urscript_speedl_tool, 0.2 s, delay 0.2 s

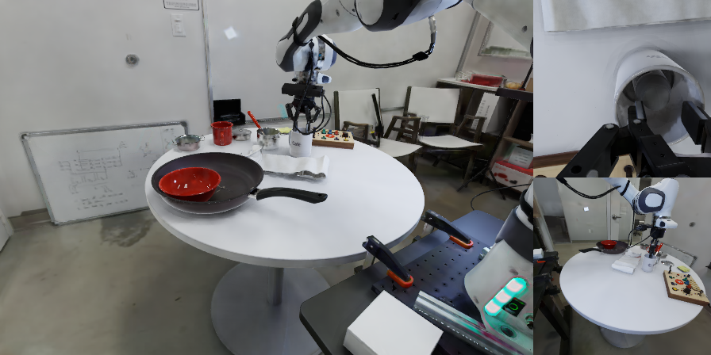R 142 316 1000, 0 100 0, -94 0 35, 40. Camera 417, 1 47 88, 100 -3 0

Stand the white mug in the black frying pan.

speedl(in_tool([0.007, -0.105, 0.015, -0.01, 0.00, 0.00]), a=5)
rq_move(178)
